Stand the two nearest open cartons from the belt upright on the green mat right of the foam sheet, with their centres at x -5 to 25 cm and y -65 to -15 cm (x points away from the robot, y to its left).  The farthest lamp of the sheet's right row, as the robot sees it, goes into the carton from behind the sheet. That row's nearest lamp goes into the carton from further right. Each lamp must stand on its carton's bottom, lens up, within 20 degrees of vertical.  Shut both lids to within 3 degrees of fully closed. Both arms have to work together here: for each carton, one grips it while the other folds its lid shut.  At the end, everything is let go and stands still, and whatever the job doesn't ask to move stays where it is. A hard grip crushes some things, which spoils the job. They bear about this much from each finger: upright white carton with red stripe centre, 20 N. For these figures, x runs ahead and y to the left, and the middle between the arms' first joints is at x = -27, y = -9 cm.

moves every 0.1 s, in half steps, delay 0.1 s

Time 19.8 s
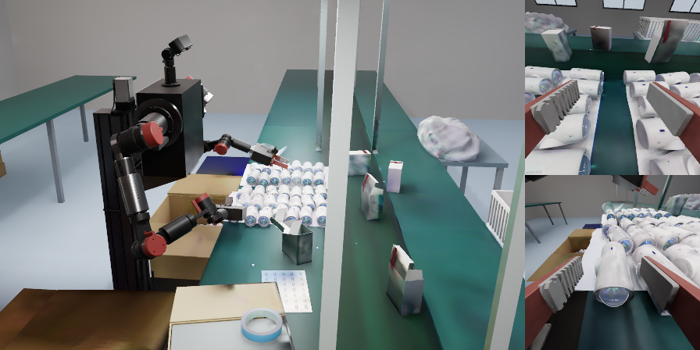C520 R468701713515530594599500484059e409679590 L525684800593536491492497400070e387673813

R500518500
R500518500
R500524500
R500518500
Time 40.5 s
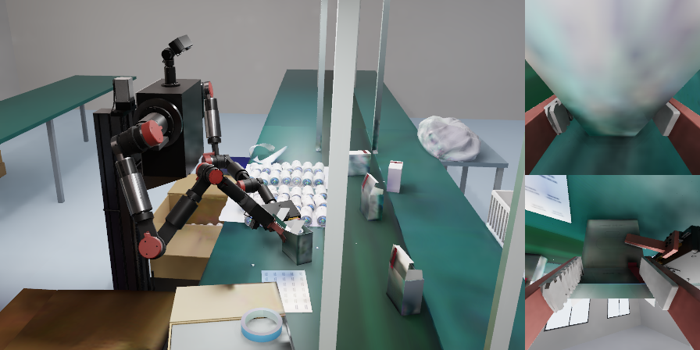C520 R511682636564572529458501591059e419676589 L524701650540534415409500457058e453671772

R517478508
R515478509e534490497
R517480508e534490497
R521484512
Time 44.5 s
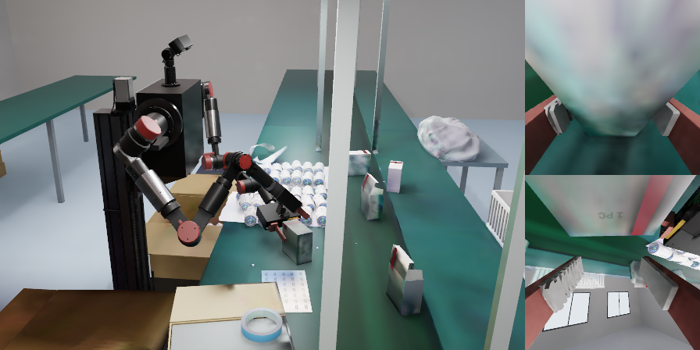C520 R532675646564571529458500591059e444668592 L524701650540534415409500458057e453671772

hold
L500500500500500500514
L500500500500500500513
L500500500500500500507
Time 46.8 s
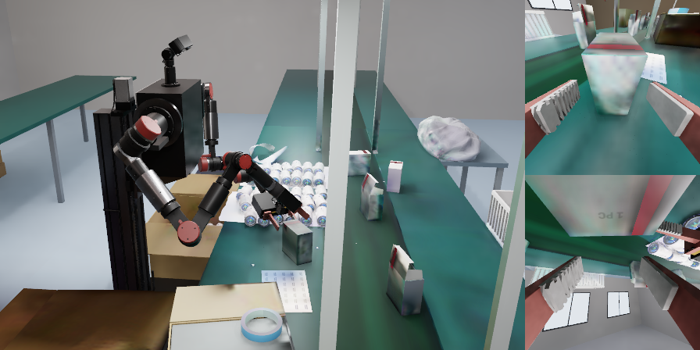C520 R532675646564571529458500591059e444668592 L520695660540535415410498457070e450676782

L525494550501488528500e536496535
L532488561503484532500e546492541
L530488559503484528500e544490540
L518492540502490518500e529492527
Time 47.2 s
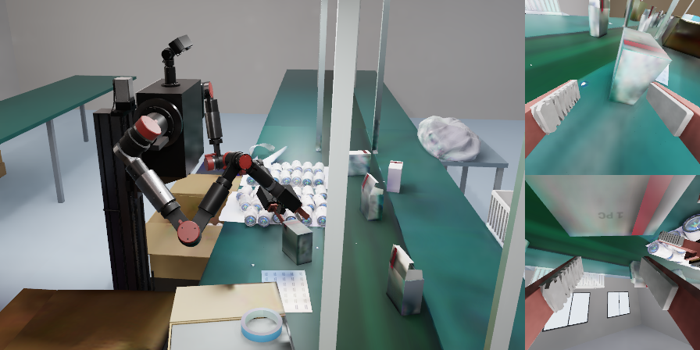C520 R532675646564571529458500591059e444668592 L525692671540544420417479448070e455675788

L508496517503496506500e513496511
hold
hold
hold
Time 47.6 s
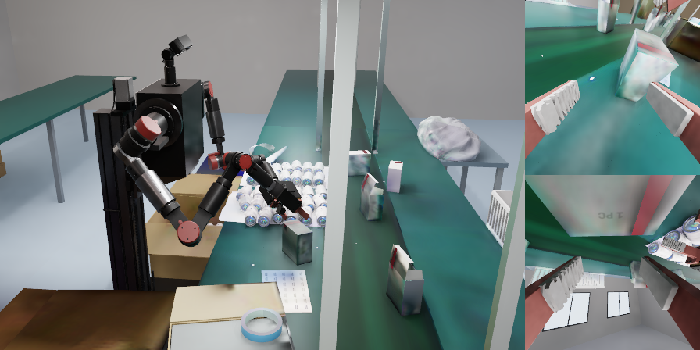C520 R532675646564571529458500591059e444668592 L526692673540546421419477446070e458675790

hold
L506500503500498502500e504498502
L525500511499492506500e510496499
L551500523499484510500e516492496
L574498537498476516500e523486494
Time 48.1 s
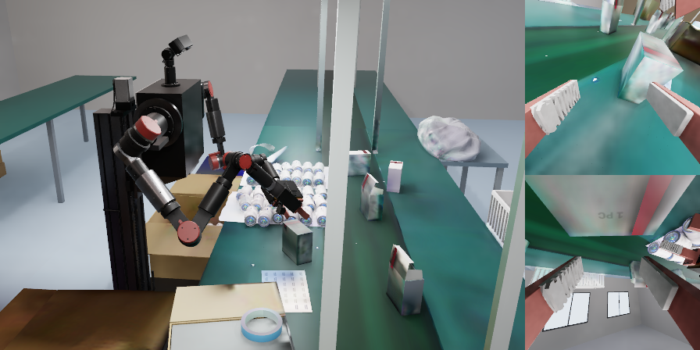C520 R532675646564571529458500591059e444668592 L531692676543547423423474441070e460673790

L593494549496470521500e529482491
L609488559494462525500e537476488
L618484570491456529500e541472486
L623478580487452531500e543468486
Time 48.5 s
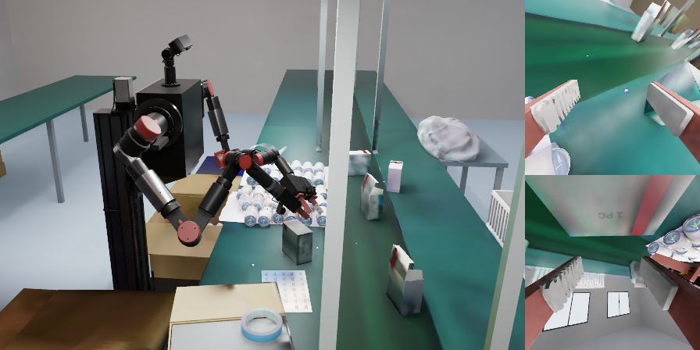C520 R532675646564571529458500591059e444668592 L553691689553553434449458425070e467669788

L621472586483448534500e545464485
L618466590479444534500e547460483
L608464593476442537500e547456483
L596462593472442537500e545454483
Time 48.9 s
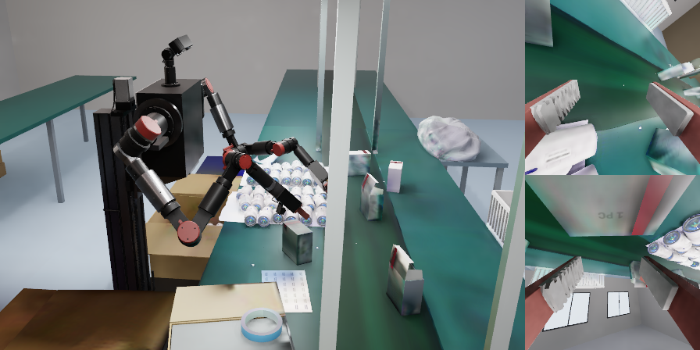C520 R532675646564571529458500591059e444668592 L578685708562560450496438421070e476661785

L583460588470442537500e542452482
L571460581466442538500e540448482
L555460571464444538500e536448482
L542462560463448536500e534448482
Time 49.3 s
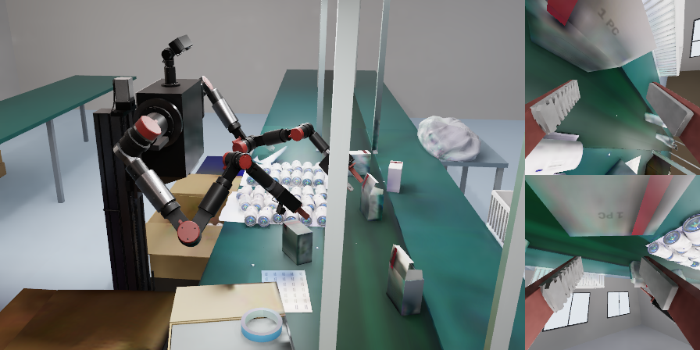C520 R532675646564571529458500591059e444668592 L593678726563567461546428448070e484651782

L531464547465452534500e530450483
L520468538467456534500e527452485
L513470529469462531500e523456486
L506474519471466527500e517460486
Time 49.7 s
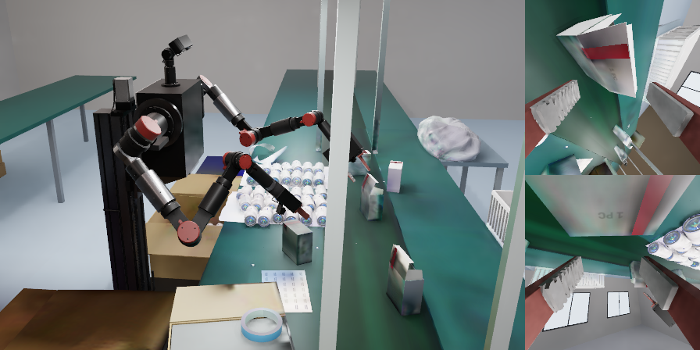C520 R532675646564571529458500591059e444668592 L598672735557573463575435487070e490642779

L501478510476472523500e513468489
L498484504482478518500e511472491
L500486502485484514500e509478493
L500492502491492509500e506486497
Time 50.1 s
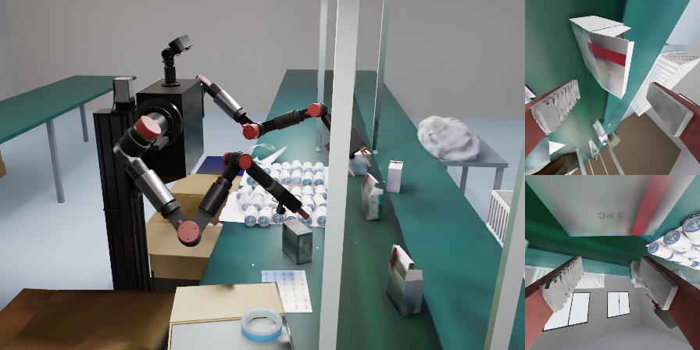C520 R532675646564571529458500591059e444668592 L598668736553575462584446510070e492636777

L500496500e504494500
hold
hold
hold
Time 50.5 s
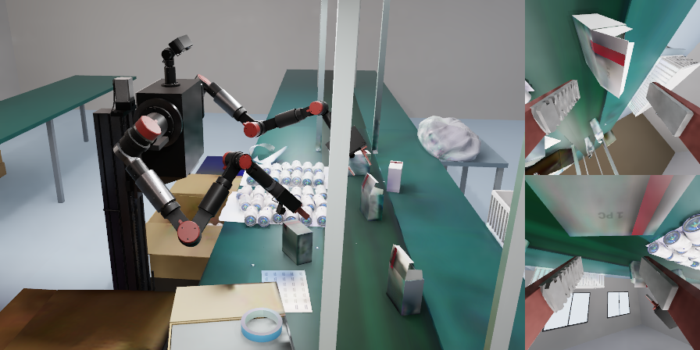C520 R532675646564571529458500591059e444668592 L598668736552576461584447511070e493634776

hold
L506510495500500500494
L511518491500500500494
L513520489
L513518489
L513520489500500500493
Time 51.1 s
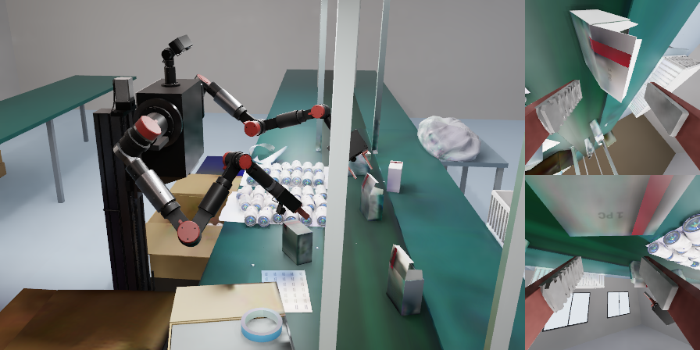C520 R532675646564571529458500591059e444668592 L600672733552576461585448511066e493633776

L515520488500500500493
L515520488
L513518489
L515518488
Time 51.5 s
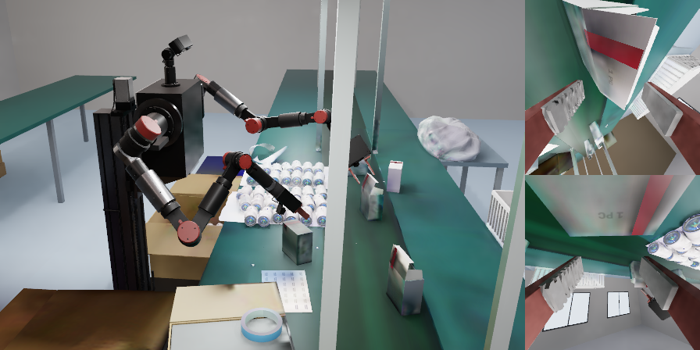C520 R532675646564571529458500591059e444668592 L602677730552576461585448511060e495629776

L515520488
L513516491
L508506497500500498479
L504498500500500498479
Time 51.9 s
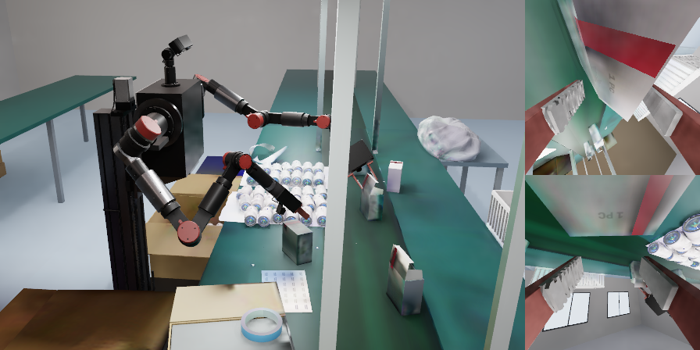C520 R532675646564571529458500591059e444668592 L605679728552576460584448511052e497624776

L500500500500500500487
hold
hold
hold
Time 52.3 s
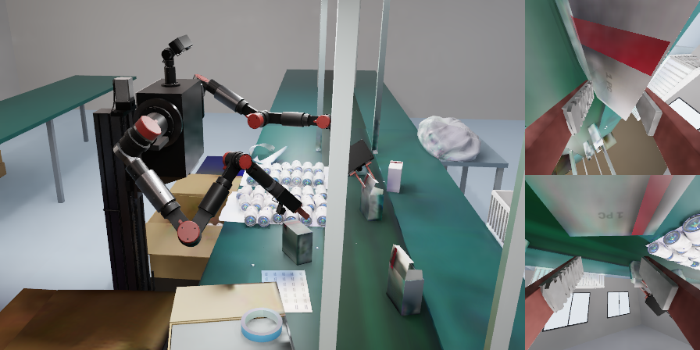C520 R532675646564571529458500591059e444668592 L605680728552576460584448511040e496625776

hold
hold
L490498499501500492491
L480498498502500482491
L474508499506500477489
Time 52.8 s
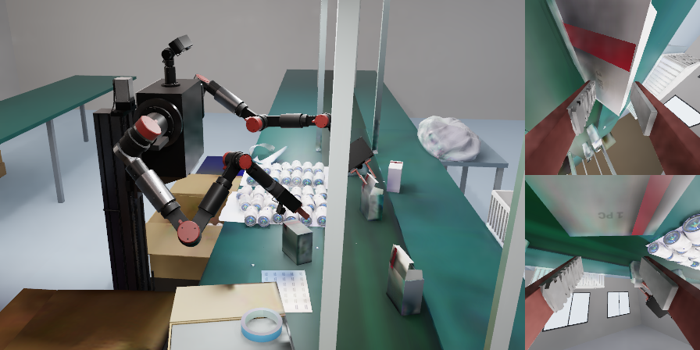C520 R532675646564571529458500591059e444668592 L604678729558572461580441512033e492633775

L474508497506500477492
L476504496510494477491
L476508498516488476493e442564482
L478510496518486476492e442556482
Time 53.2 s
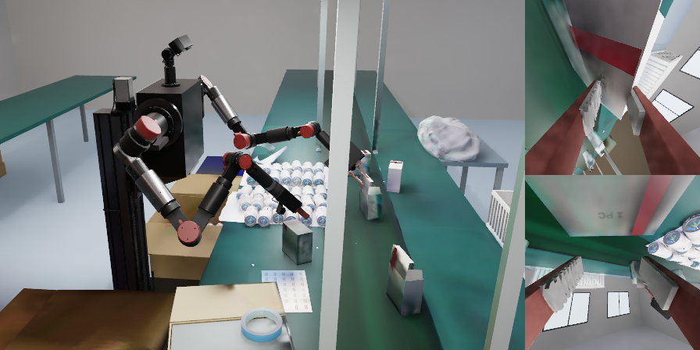C520 R532675646564571529458500591059e444668592 L600678729572563470568427510022e480650771

L478514498516486476494
L480514498514486476494
L482518498514486478500
L488514497511492487500
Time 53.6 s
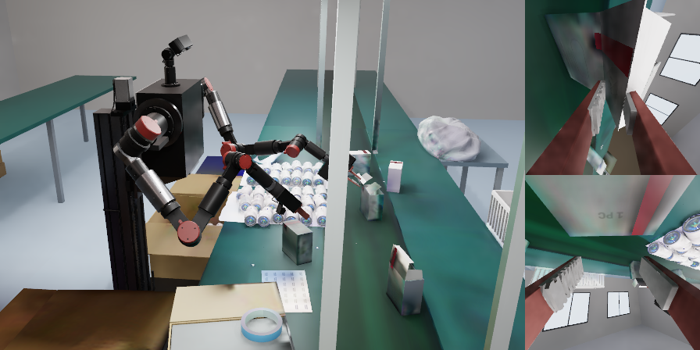C520 R532675646564571529458500591059e444668592 L596680729584551485553416508016e469658767

L490512497509492485500
L490510501510486481500e476518502
L490512499511490485500e486514505
L494508499510490483500
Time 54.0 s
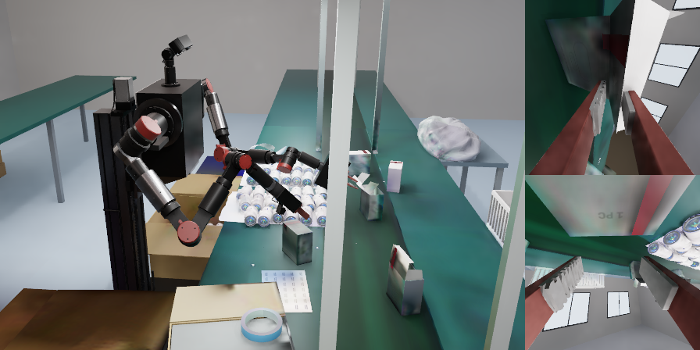C520 R532675646564571529458500591059e444668592 L594682728590542494543410506015e464661765

L494510501508486479500
L494506499509492487500
L498502500506498495491
L500500500500500500491
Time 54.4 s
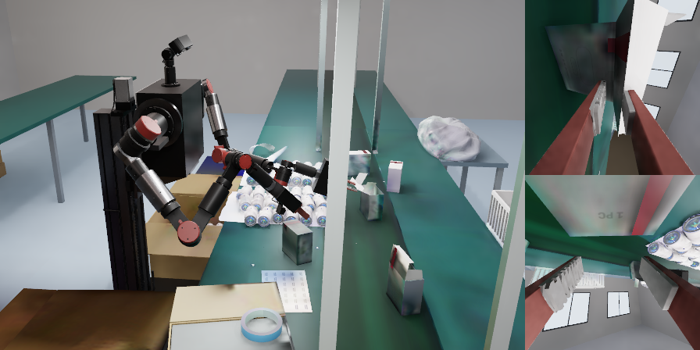C520 R532675646564571529458500591059e444668592 L593684728594534502534406505009e463662766

Le493498491
hold
hold
hold
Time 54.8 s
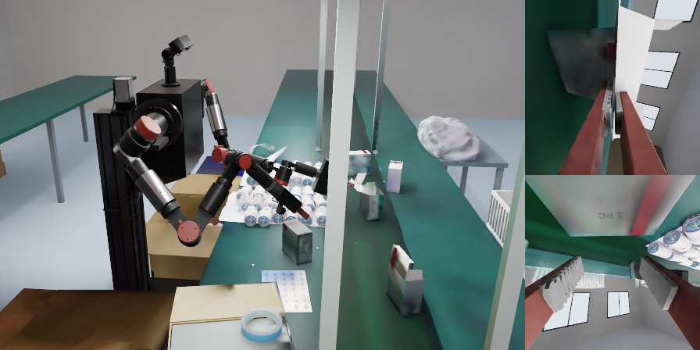C520 R532675646564571529458500591059e444668592 L593684729594534502534406505003e462662765

L500488500
L500476500
L500472500
L500472500
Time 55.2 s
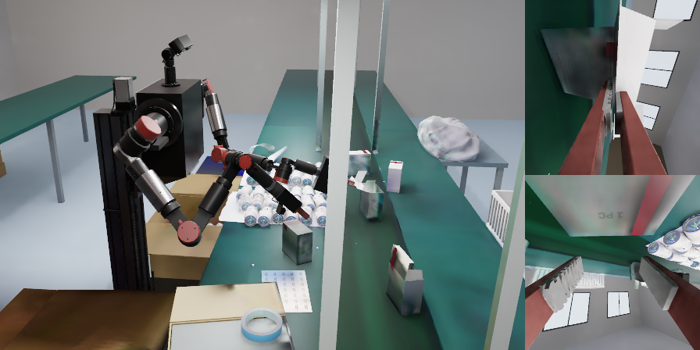C520 R532675646564571529458500591059e444668592 L593680729594534502534406504003e462662764

L500484500
L500496500
hold
hold
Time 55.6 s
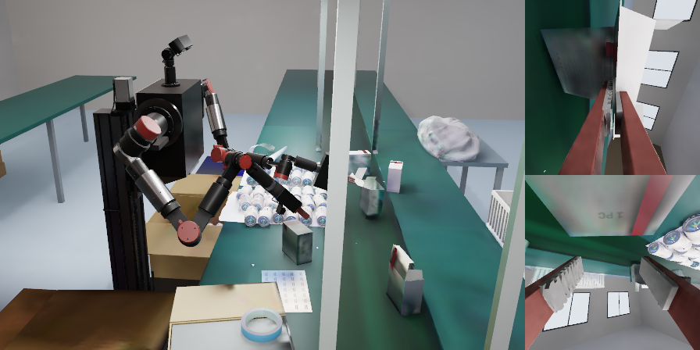C520 R532675646564571529458500591059e444668592 L593678729594534502534406505003e462662763

hold
hold
L500500504e500500500
L499496512500498502500e500502502
L498492520498496504500e500502502
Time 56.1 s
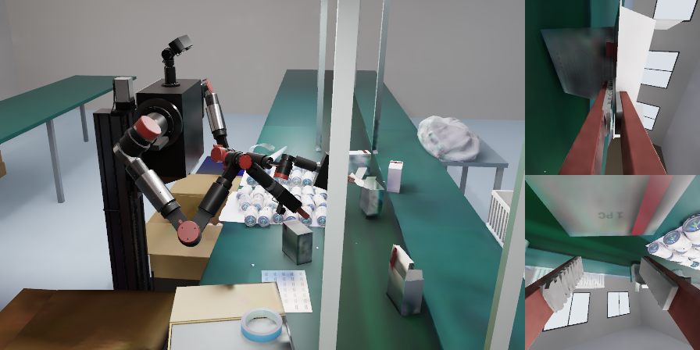C520 R532675646564571529458500591059e444668592 L593678730594535502535406505003e462662763

L497490528497494506500e500502502
L495488533497496510500e502502504
L491488533495498513500e502502504
L485488530493500515500e501502506
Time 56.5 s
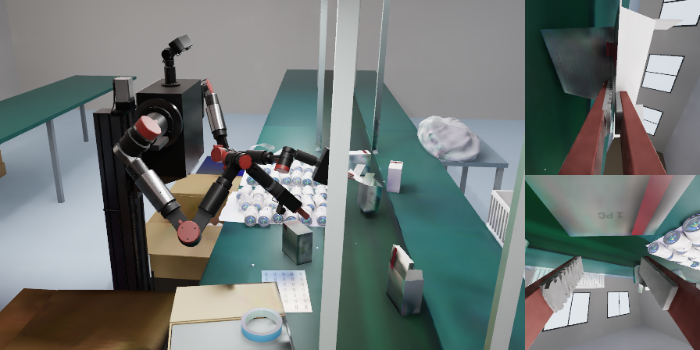C520 R532675646564571529458500591059e444668592 L592675736591541504541409508003e462662764

L480488522494504517500e503502506
L475486511492510517500e503502506
L468482497492516517500e501504506
L460478482491524515500e501504506
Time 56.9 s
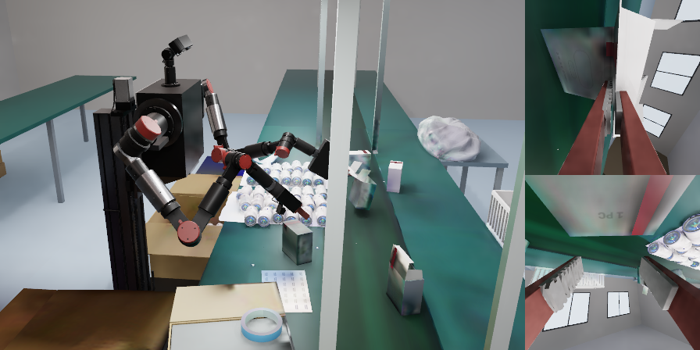C520 R532675646564571529458500591059e444668592 L586672739585552495553415509003e462662765

L454472466491532513500e501504508
L447464455491538509500e503502508
L440454448492544505500e503502506
L434446442494548501500e503502506
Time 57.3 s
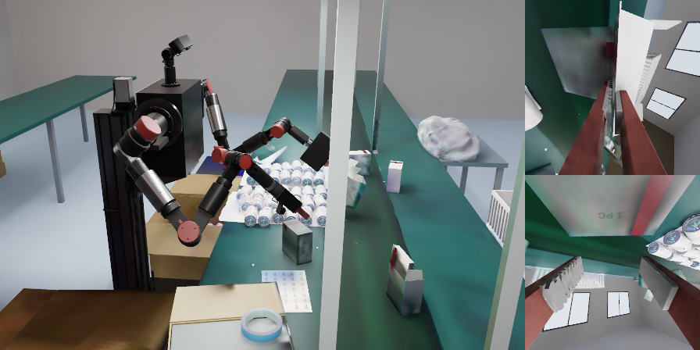C520 R532675646564571529458500591059e444668592 L575664730576557469559419497003e462663766

L428438441493550495500e503502506
L424434443495550488500e501504506
L420434448496548484500e501504506
L419436454498546482500e501504506
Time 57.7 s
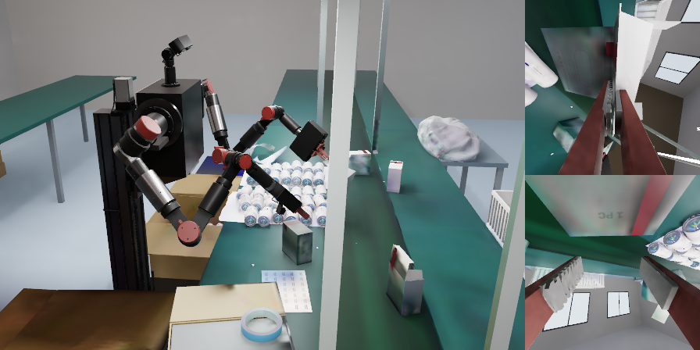C520 R532675646564571529458500591059e444668592 L559650718564550442548415479003e463664768

L424440464498542480500e503502506
L431448471500538480500e500502504
L441460478500530484500e500500502
L458472486499520488500e500502502
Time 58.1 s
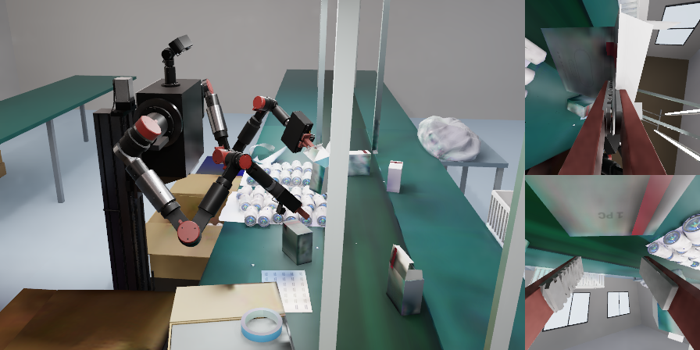C520 R532675646564571529458500591059e444668592 L544640712552542425528409468003e463664769

L475484492499512492500e500502502
L490494497e500500500
hold
hold
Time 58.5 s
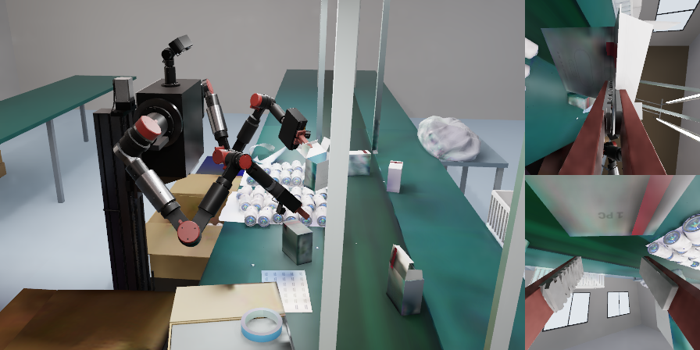C520 R532675646564571529458500591059e444668592 L541637711549540423523408467003e463664769

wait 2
L497506494502504500500e502500500
L489524475508514499500e504498504
L477548450514528499500e509498507
L463570435516542500500e513496509
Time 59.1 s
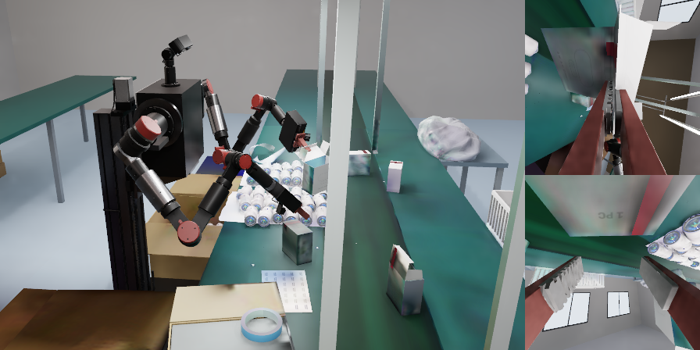C520 R532675646564571529458500591059e444668592 L538643705541544420518410459003e464664770

L449584431516552502500e519494512
L437592432514558503500e522492514
L425592439509562505500e522492514
L418584450501560508500e524490516
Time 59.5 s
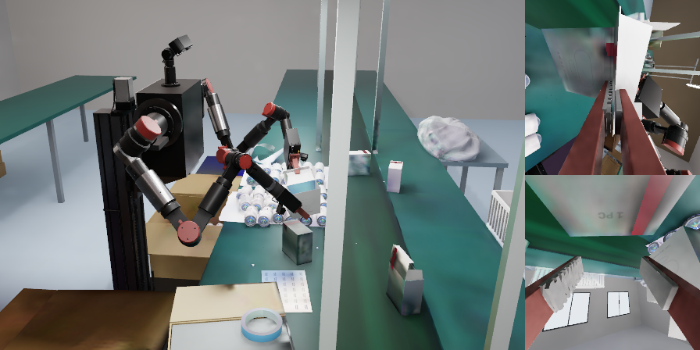C520 R532675646564571529458500591059e444668592 L525662691504553415498415447003e468663772

L418572464493556511500e524490516
L423556476487550513500e524488516
L432538485483542514500e524488514
L445524494481534514500e519490512
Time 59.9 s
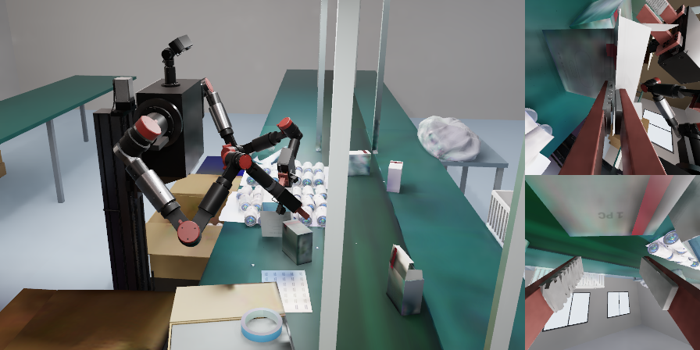C520 R532675646564571529458500591059e444668592 L508675685467545417486411458003e472661775

L460514498481524512500e515490511
L472506499485516510500e511494509
L484502500490508505500e507496505
L496500500e502498502
